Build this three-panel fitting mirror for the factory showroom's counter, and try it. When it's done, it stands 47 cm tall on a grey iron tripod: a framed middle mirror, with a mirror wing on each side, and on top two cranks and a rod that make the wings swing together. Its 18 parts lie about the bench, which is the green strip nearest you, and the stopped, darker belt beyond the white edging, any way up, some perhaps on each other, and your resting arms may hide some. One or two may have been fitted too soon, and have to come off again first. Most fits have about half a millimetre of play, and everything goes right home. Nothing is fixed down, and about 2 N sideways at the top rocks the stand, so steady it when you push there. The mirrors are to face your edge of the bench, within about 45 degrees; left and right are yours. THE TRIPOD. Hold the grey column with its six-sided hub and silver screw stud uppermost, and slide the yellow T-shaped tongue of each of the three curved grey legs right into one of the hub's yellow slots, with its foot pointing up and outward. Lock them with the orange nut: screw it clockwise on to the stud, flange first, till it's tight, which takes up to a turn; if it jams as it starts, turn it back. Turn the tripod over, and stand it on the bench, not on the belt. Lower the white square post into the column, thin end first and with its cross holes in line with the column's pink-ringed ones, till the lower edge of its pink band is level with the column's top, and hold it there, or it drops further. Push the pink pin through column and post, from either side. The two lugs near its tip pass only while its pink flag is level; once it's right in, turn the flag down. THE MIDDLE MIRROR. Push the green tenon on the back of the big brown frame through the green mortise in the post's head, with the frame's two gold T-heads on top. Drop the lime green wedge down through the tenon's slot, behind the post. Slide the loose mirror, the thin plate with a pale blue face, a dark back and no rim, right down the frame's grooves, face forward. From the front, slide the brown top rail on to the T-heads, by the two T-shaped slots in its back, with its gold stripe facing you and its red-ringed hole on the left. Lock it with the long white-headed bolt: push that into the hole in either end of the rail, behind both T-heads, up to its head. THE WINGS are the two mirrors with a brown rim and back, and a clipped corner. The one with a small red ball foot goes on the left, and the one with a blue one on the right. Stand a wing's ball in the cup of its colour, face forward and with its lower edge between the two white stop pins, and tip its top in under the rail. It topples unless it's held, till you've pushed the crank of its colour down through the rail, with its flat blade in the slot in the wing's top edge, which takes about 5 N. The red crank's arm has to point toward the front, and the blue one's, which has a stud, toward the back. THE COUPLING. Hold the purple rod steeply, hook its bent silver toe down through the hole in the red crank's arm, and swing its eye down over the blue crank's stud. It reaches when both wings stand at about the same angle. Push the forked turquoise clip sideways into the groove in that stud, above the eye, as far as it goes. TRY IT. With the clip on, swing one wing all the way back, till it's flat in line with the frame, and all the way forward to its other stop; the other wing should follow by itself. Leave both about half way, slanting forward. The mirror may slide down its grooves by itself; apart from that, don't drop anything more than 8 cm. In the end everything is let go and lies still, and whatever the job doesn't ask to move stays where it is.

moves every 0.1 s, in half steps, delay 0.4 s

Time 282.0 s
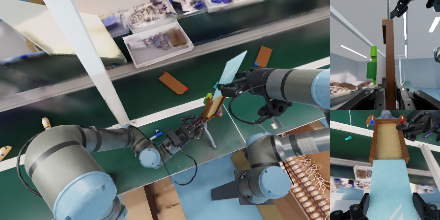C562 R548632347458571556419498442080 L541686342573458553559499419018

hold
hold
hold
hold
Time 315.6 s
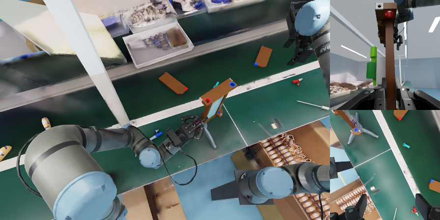C562 R622649392492600502512499599087 L541686342573458553559499419018

R682632528499508513500
R708654507502510516500
R689640501503510515500
R683642476503510515500
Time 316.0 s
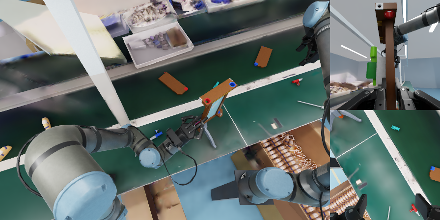C562 R661678410481598499519504598087 L541686342573458553559499419018

R689652451506510515500
R673640453504510512500
R647630440507508510500
R640628428509508509500
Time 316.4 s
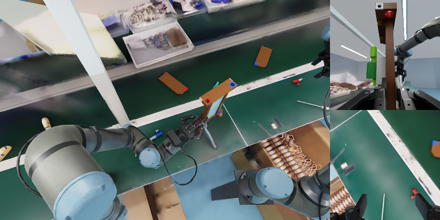C562 R689698410474596502523504597087 L541686342573458553559499419018

R673660398511510512500
R624622415507510510500
R573576444505506506500
R531534475
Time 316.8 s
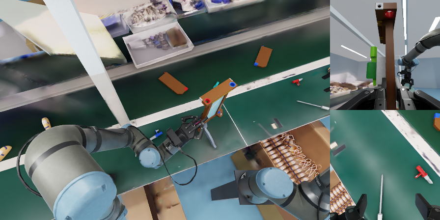C562 R722726399466594508529503596087 L541686342573458553559499419018

R508508494
hold
hold
hold
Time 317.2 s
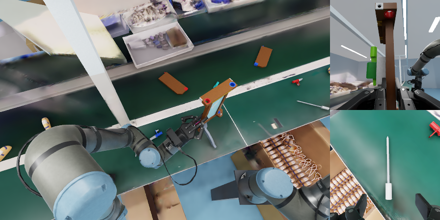C562 R739743387463592512533501594088 L541686342573458553559499419018

R496514501498500501460
R493524500498500501460
R491528501496500501460
R491528501497500500466
R491528501497500500483
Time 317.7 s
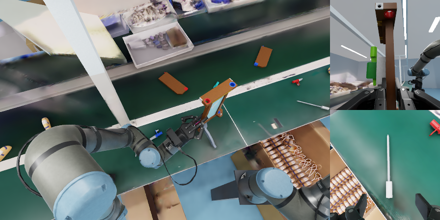C562 R739743387463592513533501594087 L541686342573458553559499419018

R491528501500500500490
R491526501
R493524500
R493522500
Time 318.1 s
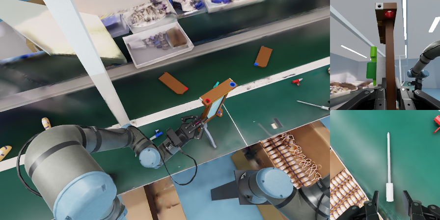C562 R737748388462592511533502594037 L541686342573458553559499419018

R496514501500500500463
R496506501500500500463
R498502501500500500464
R497500500500500500480
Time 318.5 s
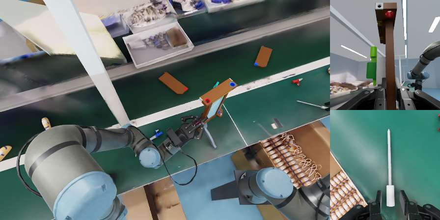C562 R736752388462592511533502594037 L541686342573458553559499419018

R498500501500500500485
R498500501500500500486
R499500498498500501486
hold
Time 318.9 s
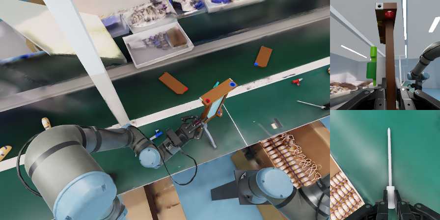C562 R736753388462592511533502594015 L541686342573458553559499419018

hold
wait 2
R500488500
R500476500
R500466500
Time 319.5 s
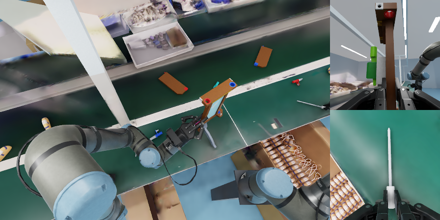C562 R736753388462592511533502594015 L541686342573458553559499419018

R501460502
R501460502
R501472502
R501486502
R500494500
R500496500
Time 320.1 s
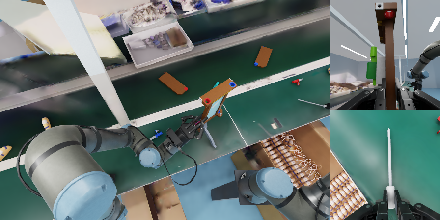C562 R736747388462592511533503594015 L541686342573458553559499419018

R500496500
hold
hold
R487488512500496500490
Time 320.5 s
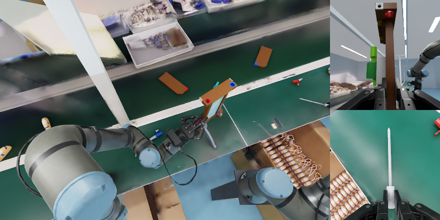C562 R736746388462592511533503594015 L541686342573458553559499419018

R448456540501488502490
R390410580503478500490
R325362613503466500490
R265328622501456502490
R332382578501468502490
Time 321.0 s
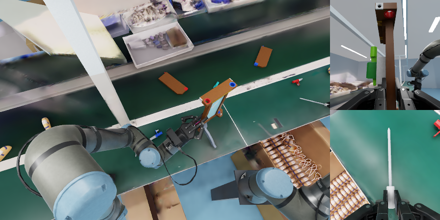C562 R733744390462592510531503595015 L541686342573458553559499419018

R305368565501466502490
R262348547501458502490
R282360540501462502490
R279360510501462502490
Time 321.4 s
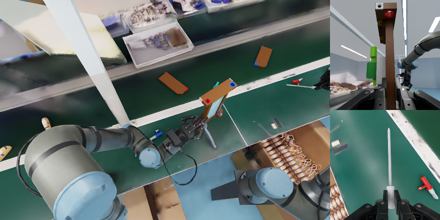C562 R698717409460591502508502600015 L541686342573458553559499419018

R259354478500458503490
R280368477500460503490
R303378450501462502490
R309382424501462502490
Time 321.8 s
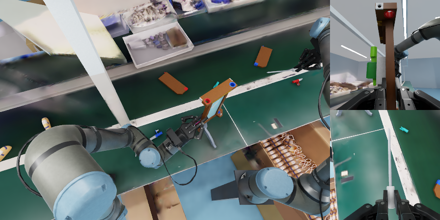C562 R666696415459591494488501599015 L541686342573458553559499419018

R329394432501466502490
R363414421500470503490
R383426417500472503490
R365412400501468502490
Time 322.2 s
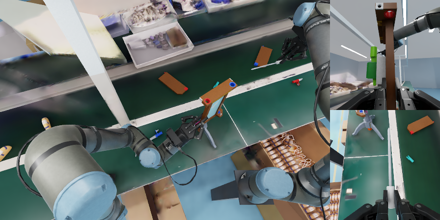C562 R622670407462591483461501592015 L541686342573458553559499419018

R422446433501480502490
R466478470500490500490
R492496493
hold
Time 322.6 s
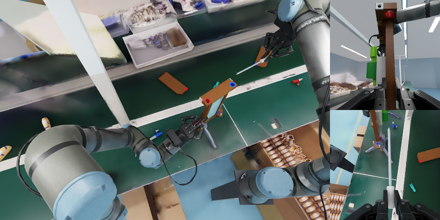C562 R598654391464590476445500583015 L541686342573458553559499419018

hold
hold
R500502500
R502504499500500503490
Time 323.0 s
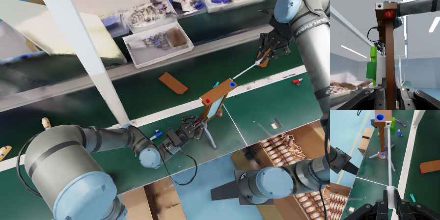C562 R594651387465590475441500581015 L541686342573458553559499419018

R496504495
R492502493
R489500491
R489500491
R489500491
R487498492
R482498489
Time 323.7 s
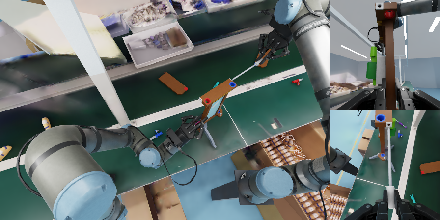C562 R593652386464590475441499581015 L541686342573458553559499419018

R475498483
R472500478
R472498478
R473498480
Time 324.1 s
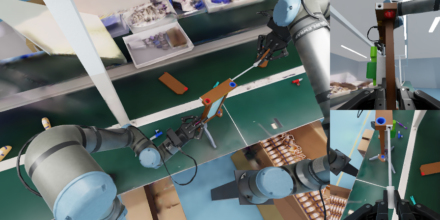C562 R591652385464590475441499581015 L541686342573458553559499419018

R475498483
R474500482
R474500482
R470498480
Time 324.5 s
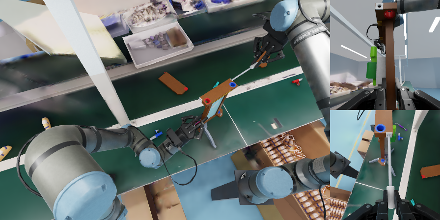C562 R586652381464590475441499581015 L541686342573458553559499419018

R471498481
R470498480
R476500480
R474500482
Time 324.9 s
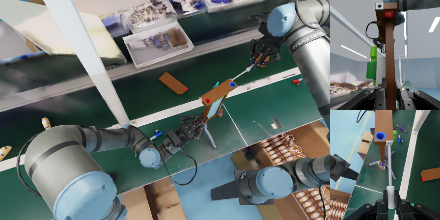C562 R582652378464590475441499581015 L541686342573458553559499419018

R474500482
R471498481
R474498482
R477498482
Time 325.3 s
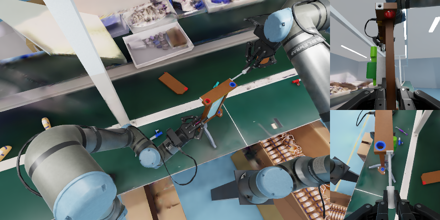C562 R577651375464590475441499581015 L541686342573458553559499419018

R478500484
R482500486
R485500489
R485498489
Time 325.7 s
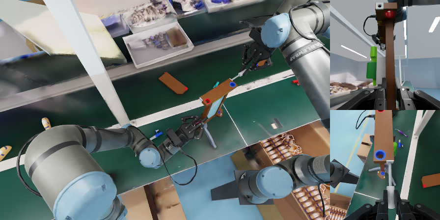C562 R573651372464590475441499581015 L541686342573458553559499419018

R485498489
R486500491
R489500491
R490500493
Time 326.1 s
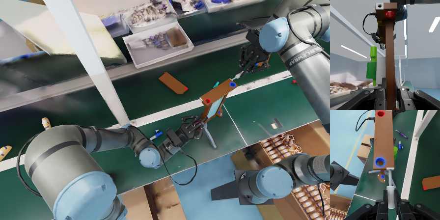C562 R570651369464590475441499581015 L541686342573458553559499419018

R490500493
R491500494
R491500494
R492498493
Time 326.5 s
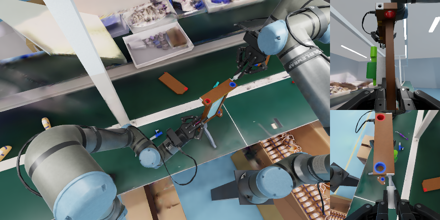C562 R568651368464590475441499581015 L541686342573458553559499419018

R494500495
R494500495
R495500496
R494500495
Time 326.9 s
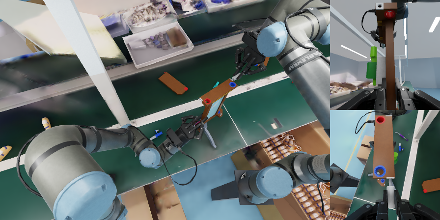C562 R566651367464590475441499581015 L541686342573458553559499419018

R495500496
R494500495
R495498496
R495498496
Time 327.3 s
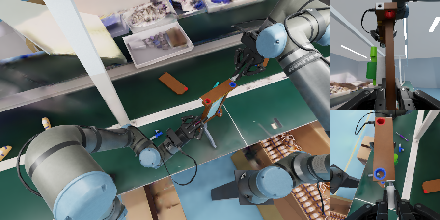C562 R566651366464590475441499581015 L541686342573458553559499419018

R495500496
R494500495
R492500496
R495500496
